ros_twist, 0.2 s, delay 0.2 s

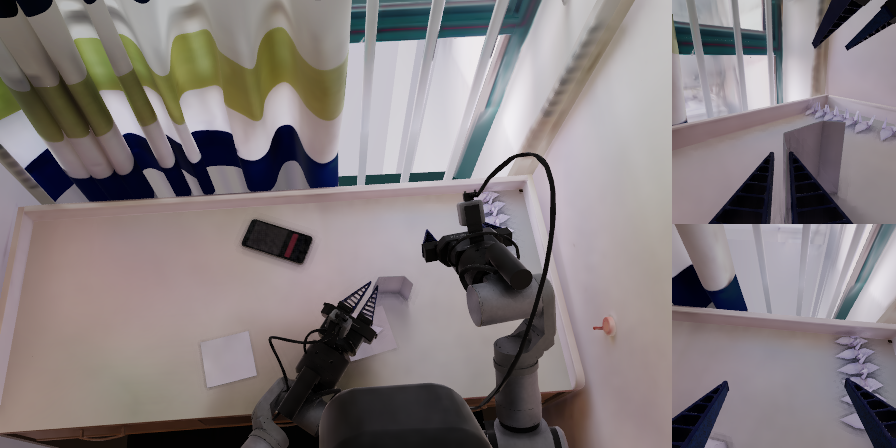R 535 -227 192, 80 11 -59, 13 -99 1, 103. L 460 -62 84, 80 -59 11, -60 -80 0, 16. Camera 41 34 1228, 45 -2 -89, -7 -100 -1

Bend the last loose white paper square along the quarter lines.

right_twist: {linear: {x: 0.000, y: 0.000, z: 0.000}, angular: {x: 0.00, y: 0.00, z: 0.00}}
right_gripper: {position: 0.103}
left_twist: {linear: {x: -0.047, y: 0.061, z: 0.056}, angular: {x: 0.00, y: 0.00, z: 0.00}}
left_gripper: {position: 0.016}
